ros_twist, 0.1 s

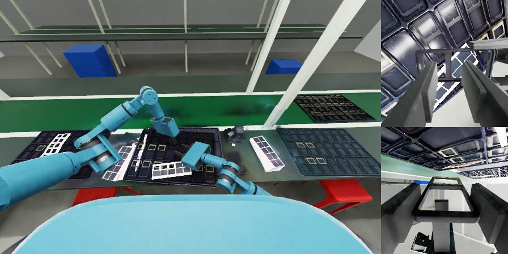R 450 53 145, 52 76 -38, -82 57 1, 48. L 487 94 172, -20 -31 -93, -54 -76 37, 24. Base. Head 0 48. Camera 63 2 770, 66 -1 -75, -1 -100 0

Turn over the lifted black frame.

right_twist: {linear: {x: 0.004, y: -0.009, z: -0.009}, angular: {x: 0.00, y: 0.00, z: 0.00}}
right_gripper: {position: 0.042}
left_twist: {linear: {x: 0.000, y: 0.000, z: 0.000}, angular: {x: 0.00, y: 0.00, z: 0.00}}
left_gripper: {position: 0.024}
cmd_vel: {linear: {x: 0.000, y: 0.000}, angular: {z: 0.00}}
head: {pan: 0.00, tilt: 0.00}
